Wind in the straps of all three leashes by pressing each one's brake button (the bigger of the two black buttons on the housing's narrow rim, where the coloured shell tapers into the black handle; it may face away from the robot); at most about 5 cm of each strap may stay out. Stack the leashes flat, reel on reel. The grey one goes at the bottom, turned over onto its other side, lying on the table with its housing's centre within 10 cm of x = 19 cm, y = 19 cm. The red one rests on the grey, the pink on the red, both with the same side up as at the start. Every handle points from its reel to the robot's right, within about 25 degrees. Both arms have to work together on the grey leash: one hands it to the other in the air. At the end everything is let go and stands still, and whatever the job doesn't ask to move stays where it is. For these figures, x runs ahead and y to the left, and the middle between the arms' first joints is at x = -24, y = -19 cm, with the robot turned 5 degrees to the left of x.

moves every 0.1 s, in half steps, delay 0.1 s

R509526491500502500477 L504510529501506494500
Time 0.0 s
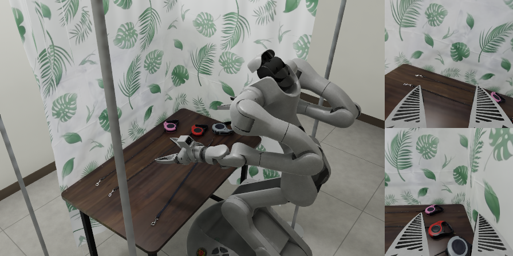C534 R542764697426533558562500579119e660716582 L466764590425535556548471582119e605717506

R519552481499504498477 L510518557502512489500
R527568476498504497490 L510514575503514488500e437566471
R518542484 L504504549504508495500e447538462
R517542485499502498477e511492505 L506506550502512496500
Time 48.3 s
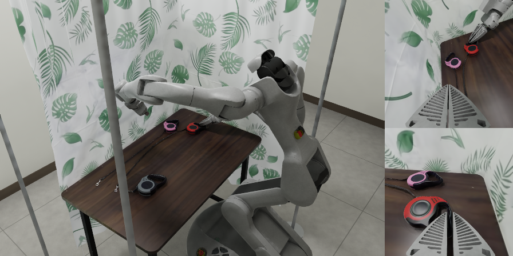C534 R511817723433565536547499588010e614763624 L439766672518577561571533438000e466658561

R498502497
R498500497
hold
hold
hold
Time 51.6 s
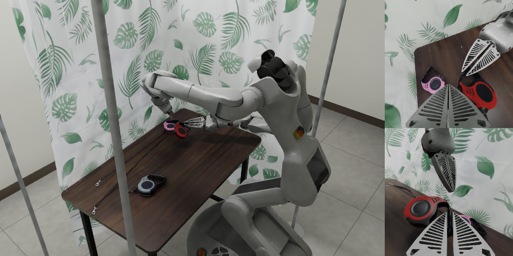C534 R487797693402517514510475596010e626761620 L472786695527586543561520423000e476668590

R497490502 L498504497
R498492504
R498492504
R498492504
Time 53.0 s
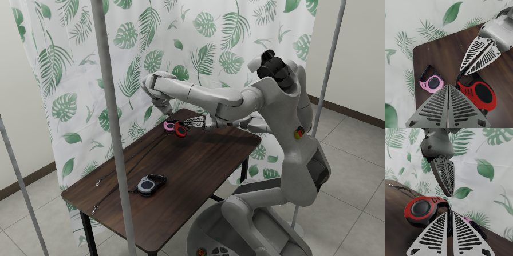C534 R486796693402515514510474596010e625761620 L472788694527587542561519423000e475669590

L508508497
L506508495499496498500
L505506496
L505506496
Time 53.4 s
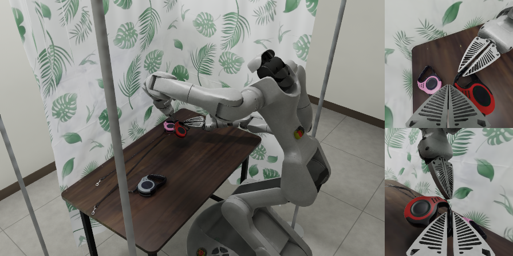C534 R486796693402515514510474596010e625761620 L474790693526586543563518425000e475668589

L506506495
L504506495
L504504495
L508506494
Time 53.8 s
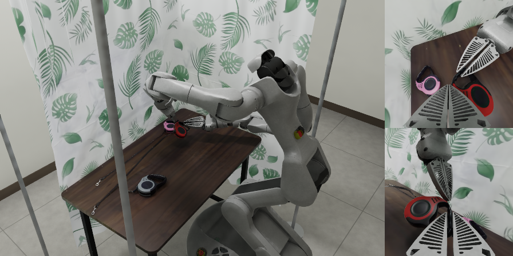C534 R486796693402515514510474596010e625761620 L475790693526586543563519425000e474668588

L510508493
L509508491
L509508491
L500500500500500500500
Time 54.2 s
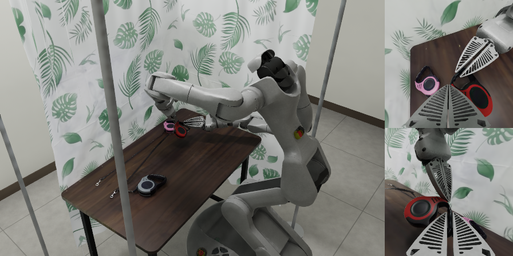C534 R487796693402515514510474596010e625761620 L476791692526586544563519425000e474668588

hold
hold
hold
hold
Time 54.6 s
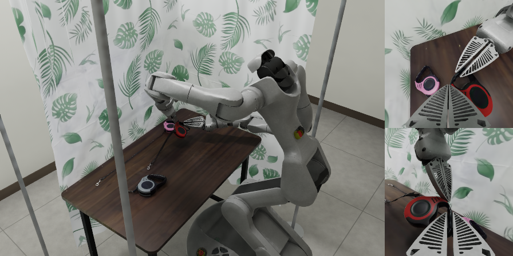C534 R487796693402515514510474596010e625761620 L476791692526586544563519425000e474668588

hold
hold
hold
hold
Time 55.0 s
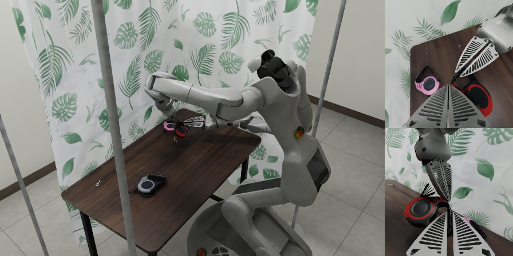C534 R487796693402515514510474596010e625761620 L476791692526586544563519425000e474668588

hold
hold
hold
hold
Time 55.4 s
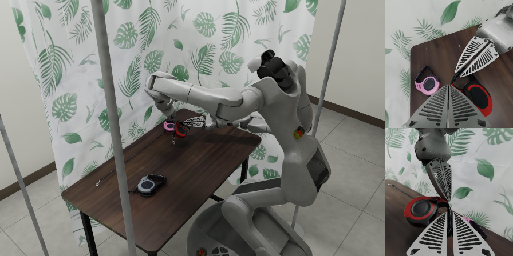C534 R487796693402515514510474596010e625761620 L476791692526586544563519425000e474668588

hold
hold
hold
hold
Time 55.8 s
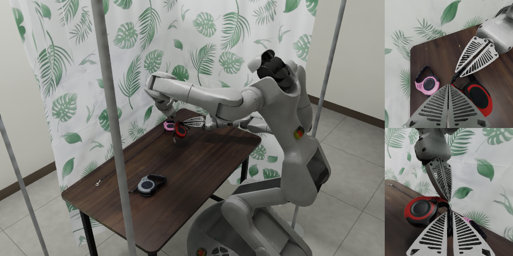C534 R487796693402515514510474596010e625761620 L476791692526586544563519425000e474668588

hold
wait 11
L482480506
L463460510
R479500478498500497491 L446452500506496501500
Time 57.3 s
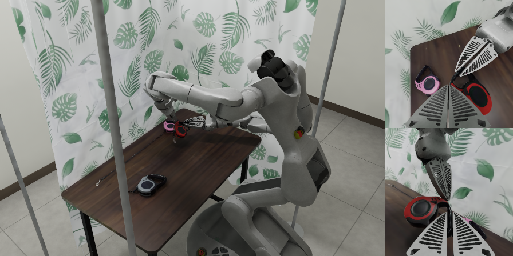C534 R486796693402515514510474596010e625761620 L474789692526586543563518425000e474667587

R458498456494502492491 L443456487510494503500
R448500442492502489491 L441462474510494503500
R450500445493502488491 L440462472510494503500
R451500446493502488491 L438462469511494502500
